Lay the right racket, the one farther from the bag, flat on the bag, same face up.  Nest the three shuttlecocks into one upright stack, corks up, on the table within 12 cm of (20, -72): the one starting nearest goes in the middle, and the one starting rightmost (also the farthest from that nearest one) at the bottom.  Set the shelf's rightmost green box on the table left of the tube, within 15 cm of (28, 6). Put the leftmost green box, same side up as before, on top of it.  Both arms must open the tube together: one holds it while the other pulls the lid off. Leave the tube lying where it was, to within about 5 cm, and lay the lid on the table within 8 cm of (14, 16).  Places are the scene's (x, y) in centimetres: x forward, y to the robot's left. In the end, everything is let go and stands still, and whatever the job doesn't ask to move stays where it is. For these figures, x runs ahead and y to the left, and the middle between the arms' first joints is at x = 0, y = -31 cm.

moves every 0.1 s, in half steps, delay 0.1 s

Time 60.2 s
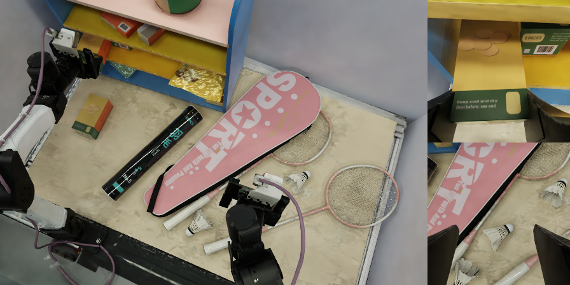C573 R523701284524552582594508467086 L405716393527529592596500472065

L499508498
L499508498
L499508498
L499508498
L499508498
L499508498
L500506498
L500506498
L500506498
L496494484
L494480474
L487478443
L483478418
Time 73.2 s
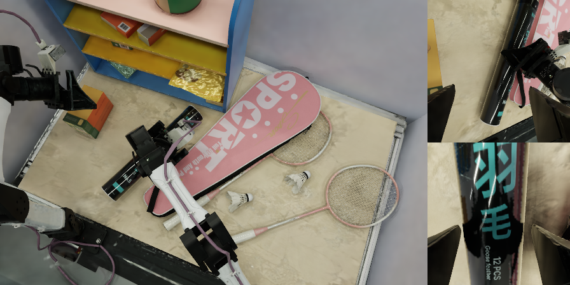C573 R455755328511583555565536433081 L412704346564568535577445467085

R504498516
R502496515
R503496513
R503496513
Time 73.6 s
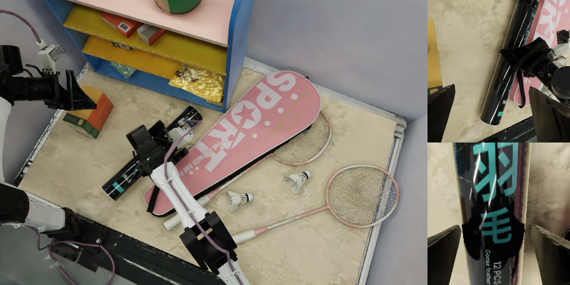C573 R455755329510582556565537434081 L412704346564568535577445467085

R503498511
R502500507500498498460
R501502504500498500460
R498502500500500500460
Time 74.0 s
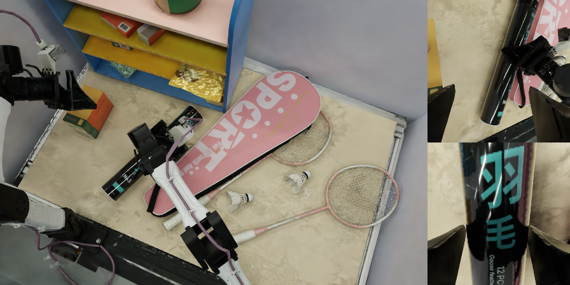C573 R456755331510582557566537435066 L412704346564568535577445467085

R500502498500500500460
R500500498500500500460
R500502498500500500460
hold
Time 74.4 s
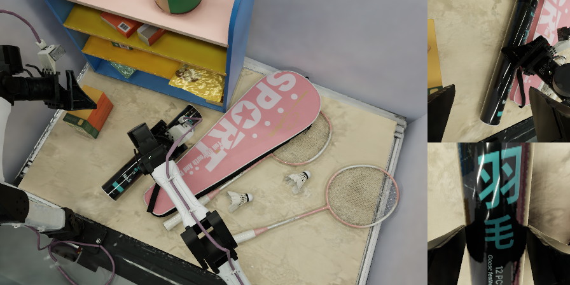C573 R455755331509582557566538435066 L412704346564568535577445467085

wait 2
R501502496
R501502496
R503502497
R503502495
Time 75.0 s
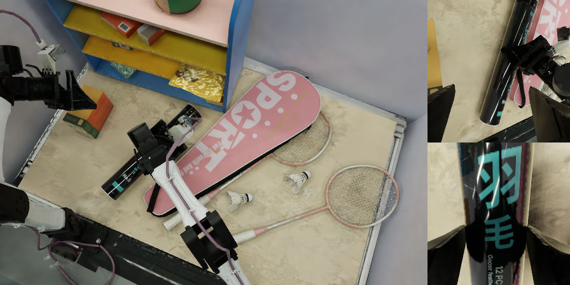C573 R455755331509581557566538435066 L412704346564568535577445467085

R503502495
R503502495
R505502495
R505500495
R503502495
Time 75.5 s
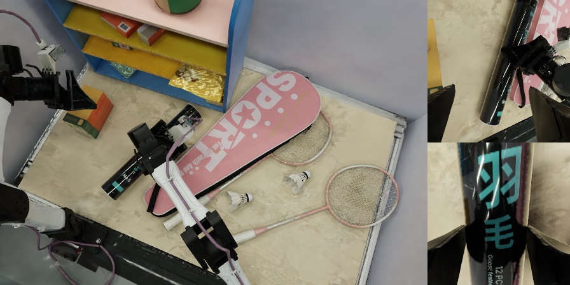C573 R455755331509581558566539436066 L412704346564568535577445467085

R503500495
R503476495
R505450495
R511422488
R516394485
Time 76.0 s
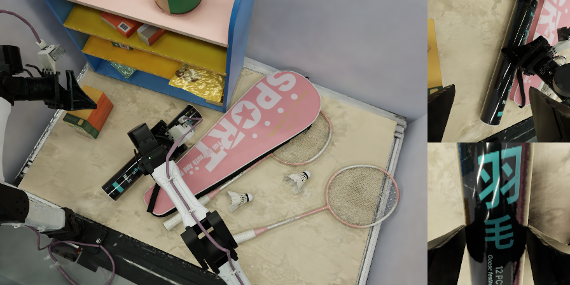C573 R456754329511583555567535434066 L412704346564568535577445467085

R512388493
R514364493509500504490
R518344494515500508490
R523336491516500508490
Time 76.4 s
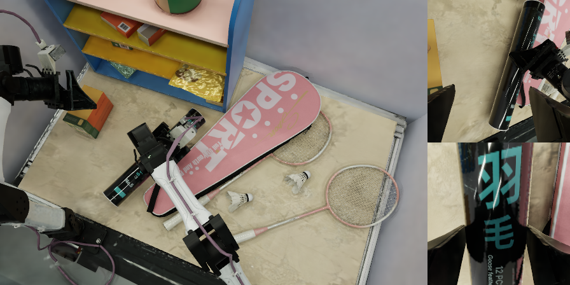C573 R459748325513585551568530433066 L412704346564568535577445467085

R520356495516498508490
R526374480516488504490
R530396464515478500490
R530414456511474499490
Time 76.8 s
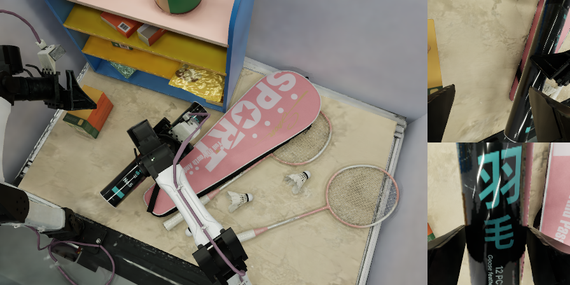C573 R464733320512584554570531436066 L412704346564568535577445467085

R518418459516462500490
R508424467524454502490
R508440461525446500490
R503444464527442500490
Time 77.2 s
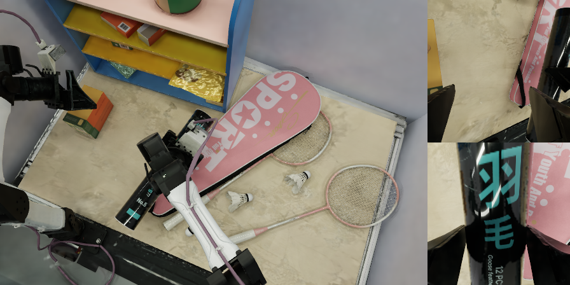C573 R471730308507584554582527449066 L412704346564568535577445467085

R497440470528440503490 L519504490492502498500
R497438472530438503490 L537508483484504496500
R495440472529438501490 L563512470470508495490
R495442470529440501490 L580516460461510492490
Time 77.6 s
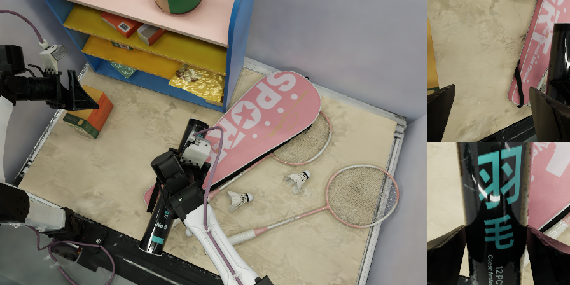C573 R475729298494582558593525474066 L416705345566569531575443468083

R489444487526452502490 L565514463465508493492
R489448485526454504490 L564514456460506494492
R492450484524452504490 L567510453456506493493
R491456485522458503490 L562506458463506493495
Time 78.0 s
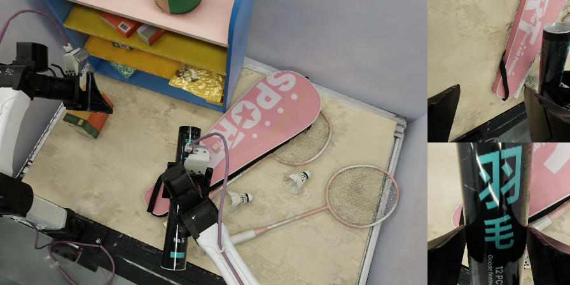C573 R477728291483579558597523496066 L426708342569571516572436474069

R493452480522456503490 L572508452459508492493
R491450479524452502490 L573508448455506489493
R492456482522458503490 L565502454459506490495
R495456480522456503490 L574502450456508487492
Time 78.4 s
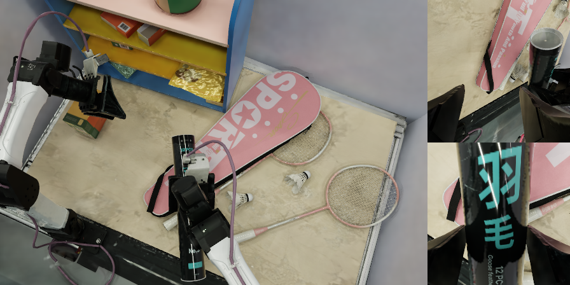C573 R480727284475579556597520516066 L436711337570572501570431482062

R492456482522458503490 L574498450456508487493
R492462484520460503490 L569496453460506488495
R488460489519466505490 L565494454462506488493
R486462497517472506490 L556492458466504489494
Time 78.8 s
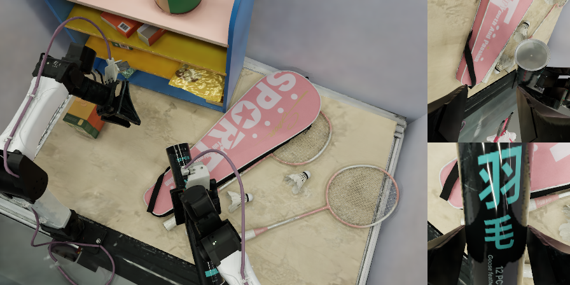C573 R482725279467577555593517531066 L446713333571569487568427490054

R485466500515478506490 L548488463468504488495
R487468503515482506490 L544490466470504488500
R486468505513484507490 L536488470474504489500
R486468507513488507490 L530488472477502492500
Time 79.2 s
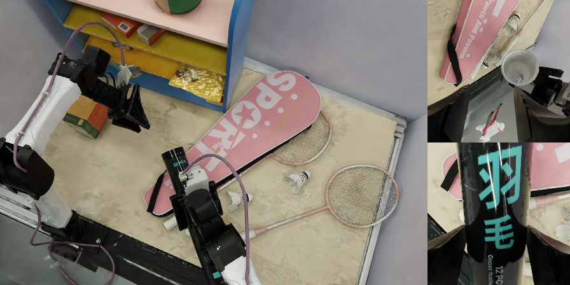C573 R482725277464576554591515539066 L452714330573565479566425496049

R484466513512490509490 L525486473479502493500
R484468513512492509490 L525486473479504493500
R484470513510494509490 L525488473479504493500
R484468513510494509490 L525490473479504493500
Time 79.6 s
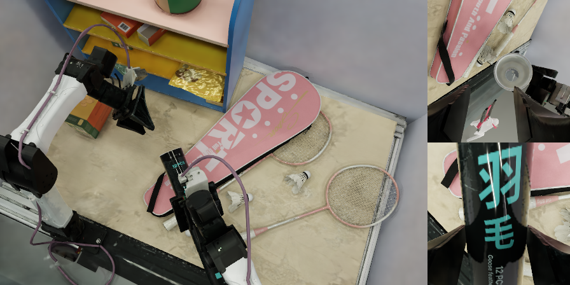C573 R482725276463576553590515541066 L455714329574563475565424499049

R484470515510496509490 L519488474481502493500
R486472515511496507490 L514486477485502494500
R490474516509498506490 L509486480487502495500
R493478513507500504490 L507486479489502495500
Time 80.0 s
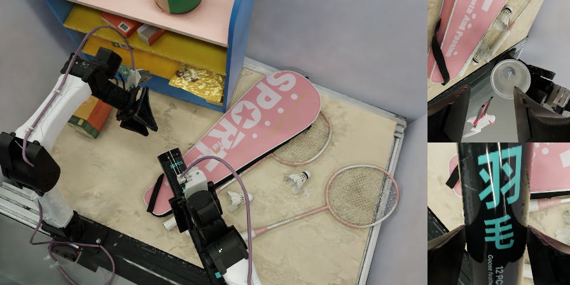C573 R481723277460574554589517543066 L457714328574562473565424501049

R496482509505500503490 L507486479489502495500
R496486507 L507488481489502495500
R497490505 L506488483489502495500
R500496502 L503492486493502496500
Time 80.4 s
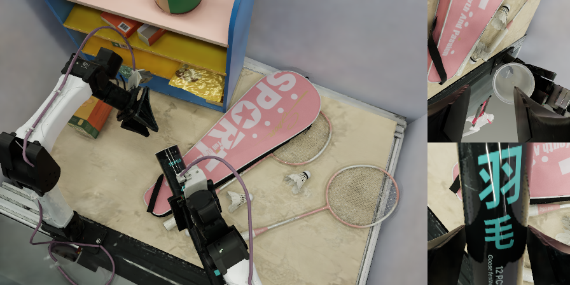C573 R481721278459572556588517543066 L458713327575560471563423503049

L502496492
hold
R500504498
hold
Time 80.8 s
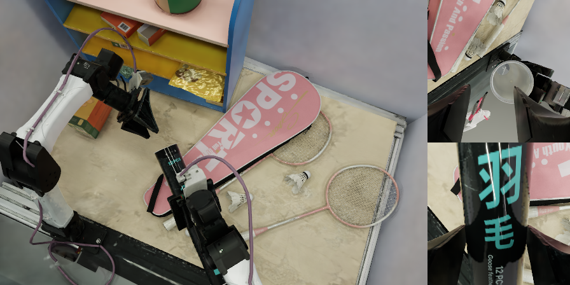C573 R480721278459572556588517544066 L458712326575558470562422505049

R500504498
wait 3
R500504498
L508510484
R502504499 L518518467500502502500
L524522454
L524512454
L517496463511500499500
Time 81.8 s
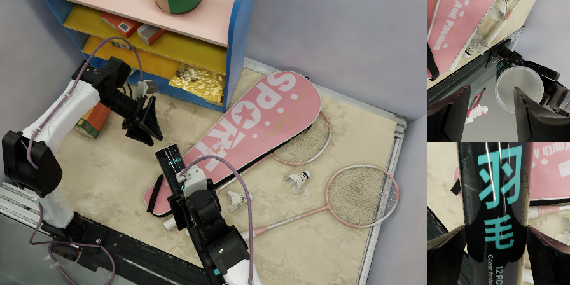C573 R480721278459572556588517544066 L461718319573558464565424508049

L513490472513498497500
L512494476513496497500
L511500474509496498500
L506498483508496500500
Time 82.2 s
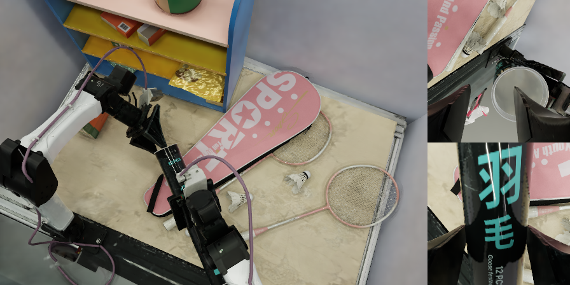C573 R481721278459572556588517543066 L463718314574558465564423506049

L504494493508498500500
L501492494508498500500
L498494493508500500500
L498494493508500500500
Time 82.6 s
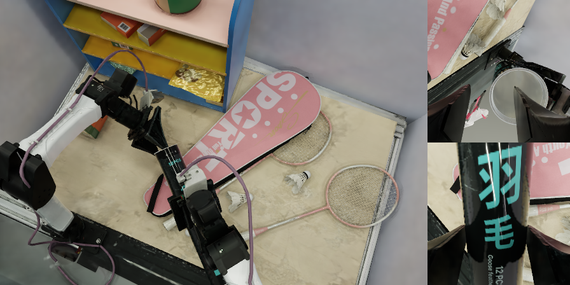C573 R481721278459572555588517543066 L464718314574558466563423506049

L496494491508500502500
L496494493506500501460
L496496493504500501460
L497502495501500502463
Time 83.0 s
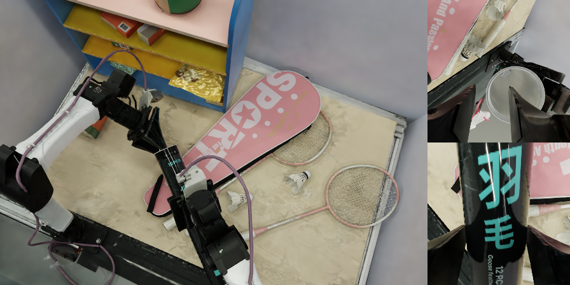C573 R481721278459573555588517543066 L464716314575559469563422503010

L499506496498500501489
R497498503 L499504498498500501494
R497498503 L500502498498500501495
R497498503 L500502498498500501495
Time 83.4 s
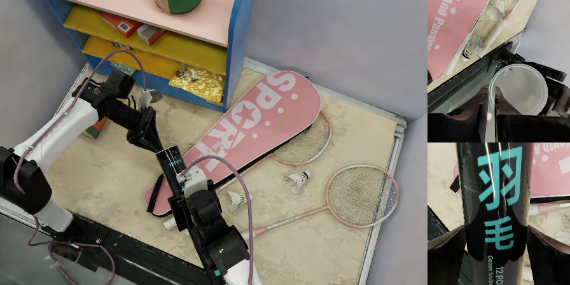C573 R481722278459573555588517543066 L464717314574559469563423503006

R498498501 L498502501501504502495
R498498500 L497500505505506505495
R500498498 L495498511509508506495
R500498498 L496496517513510507495
R503500495 L495500519513512507495
R504504491 L495506521515514508495
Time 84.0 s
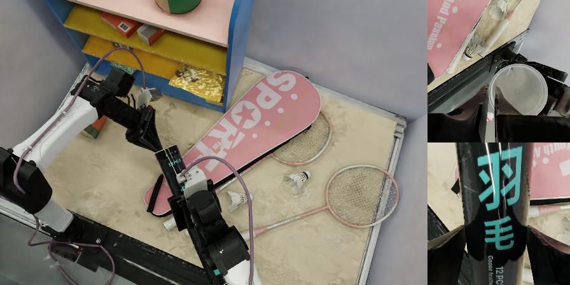C573 R480721278458571556588517544066 L463715314572562469565424500006

R507506489 L492508523515514508495
R508506485 L492508525516514508495
R508506485 L489508528516512508495
R508506485 L485510533516510508495
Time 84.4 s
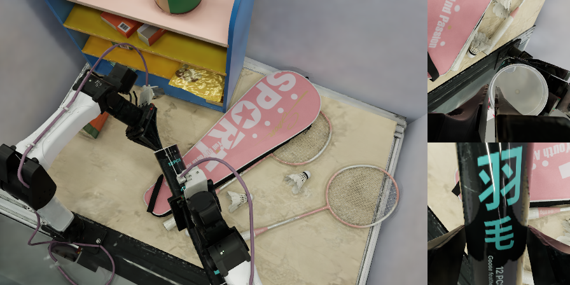C573 R480721278457570557588517544066 L463714315569565467567426495006

R508508485495502497490 L484512537513508507495
R508510484493502496490 L482514541513506505495
R508512484493502496490 L481514545511504505495
R510510486493502496490 L481512545511502505495
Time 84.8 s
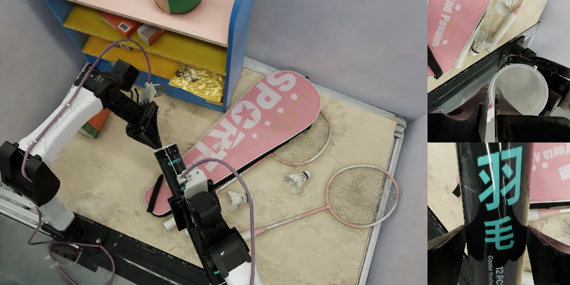C573 R481721278458570557588517544066 L463714316567566466568427490006

R506508491 L484508541510500502495
R504510493 L486506538508498502495
R503510495 L490506533508498500495
R501506496 L492506531508498500495
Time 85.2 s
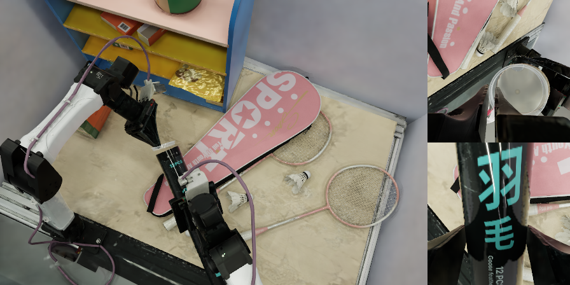C573 R481721277459571557588517544066 L462714317566567466568428489006

R500504498 L492508531508498500495
L492508531508498500495
L493506527
L495504519
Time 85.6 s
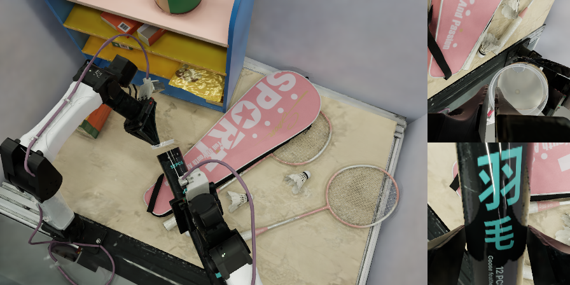C573 R482721276459572556589517543066 L461715320566568468569428489006

L500502508
hold
hold
hold
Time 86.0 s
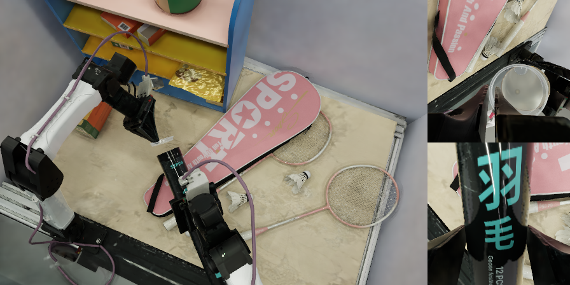C573 R482721276459572556589517543066 L460715321566569469569429488006

L485500500508498502495
L468500502517496504495
L444498502531494510495
L421492501542490513495
R494502515498508501490 L411486501552490513495
R489502528497518503490 L408486504558490515495
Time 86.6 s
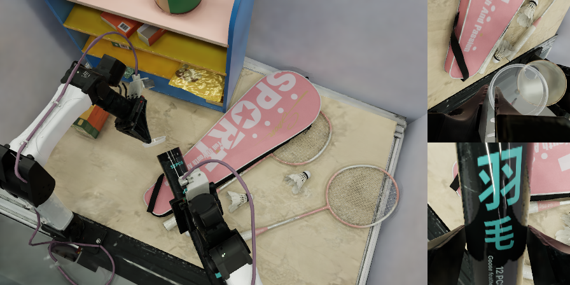C573 R482721276459572556589518543066 L451715322563576482573435481006

R482502549494532507490 L410494506558490516495
R475490568497542512490 L409502510558488516495
R467472582500548515490 L408506512557488518495
R463464590504554517490 L408506514557488518495
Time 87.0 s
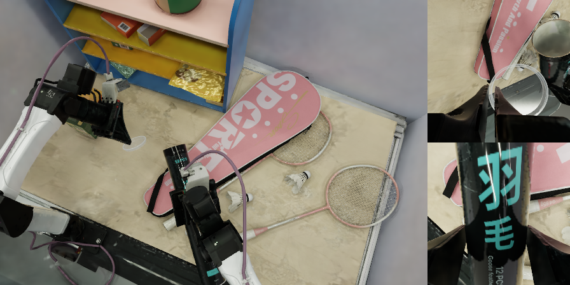C573 R480727282468577555594521526066 L437714321557582507579447470006

R465464592504556517490 L409502517559488519495
R465470590502558517490 L411502519559490519495
R470474587500558516490 L409502518557490518495
R471476583498560516490 L408502520557490518495
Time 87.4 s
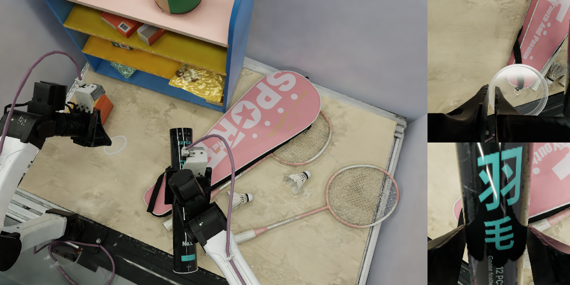C573 R475725294478576561596527501066 L423713322549581532585463463006

R478480573497556514490 L407510518553490519495
R480482563497552512490 L408518514549492518495
R485484550496544509490 L418522515543494517495
R489486545496540507490 L421532511533496516495
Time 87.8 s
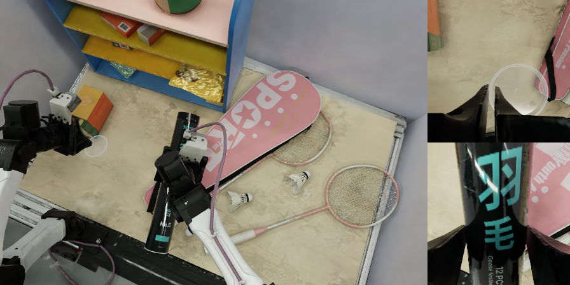C573 R471725305488577563592533477066 L408715322540575552590478463006

R489486543496538507490 L426540506527498515495
R487488542497538505490 L427546502524500512495
R492490531497530503490 L452534501519504507495
R490490531497530503490 L459536500515508506495
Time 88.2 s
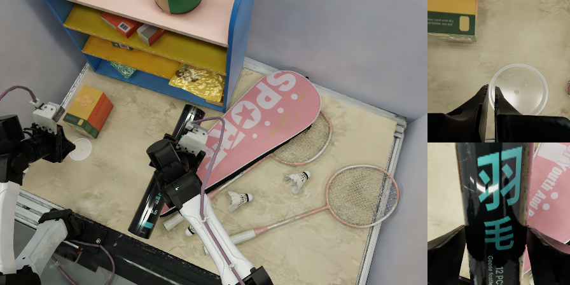C573 R468724312495578562585536462066 L395722321530574560594488468006

R493490529495532503490 L459540500513508505495
R488488538497536503490 L448556493509506504495
R493490529498528501490 L460546494508506502495
R491506529496528501490 L464544495510508502495
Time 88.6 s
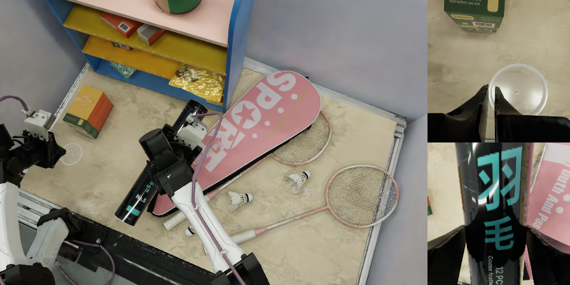C573 R466724318500580561578538450066 L386729319526574562595492470006

R488516530494530500490 L462548497509510504495
R481522545495532503490 L451562492507506504495
R486520532496526501490 L462550495505506503495
R488536522497520497490 L464548497507508504495
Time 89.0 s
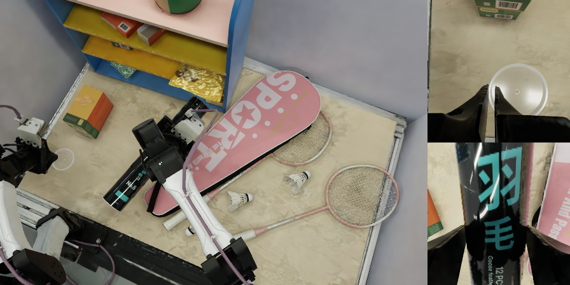C573 R462729324505582558569539439066 L377736317522575562596495472006

R485548517499514496490 L462552497509508504495
R477558527501510496490 L451560492509506504495
R478544523503508497490 L462548495508504502495
R476544531507506498490 L471546499510508502495
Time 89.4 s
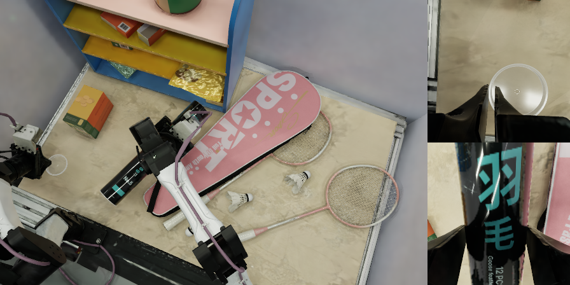C573 R460740326509584553567534434066 L369744314520576561596496473006

R476534531510504500490 L479542503510508502495
R475524535512502501490 L481546501510506502495
R478526532512502501490 L487548501508504500495
R481524526510502500490 L497544503508504500495
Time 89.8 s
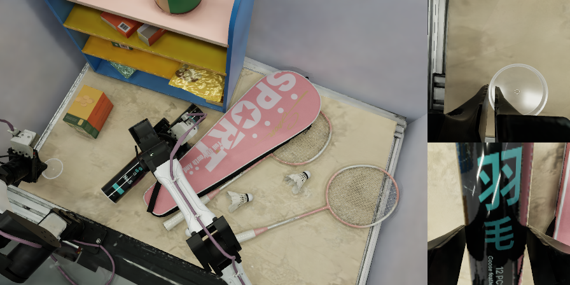C573 R458748328510585552566534433066 L364750314519577561596499471006

R484516521510502500490 L501540504509504498495
R488510516511502499490 L505530505509504498495
R491512510509502498490 L507526506509502496495
R497520505505502495490 L511522507509502496495
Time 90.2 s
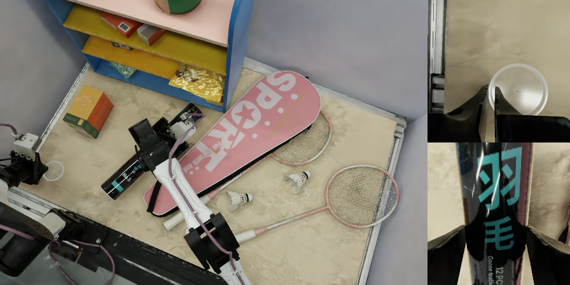C573 R457750330508583555566537434066 L363755314518577562596501470006

R499522504505502495490 L514524503507502496495
R499522504505502495490 L516526504506502493495
R499524504503502495490 L516526502506502493495
R499520504503502495490 L516524502506502493495
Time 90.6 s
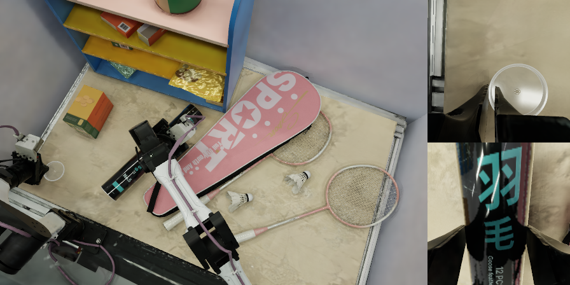C573 R457753330509583555566537434066 L362757314518576562595501470006

R499512506505502495490 L516518502506502493495
R499508504505502495490 L516510502508502494495
R500506502503502495490 L516508502508502494495
R500506502503502495490 L518506500506502493495
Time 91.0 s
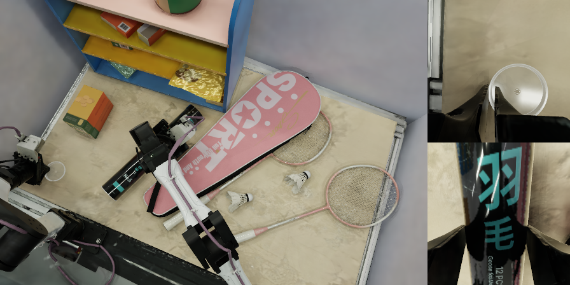C573 R456754330508583555566537434066 L362759314518576562595502470006

R500504502503502495514 L520508501506502493527
R500504502503502495514 L516506500504500493527
R500504502503500497513 L510502500503500497523
R502504500 L509502498
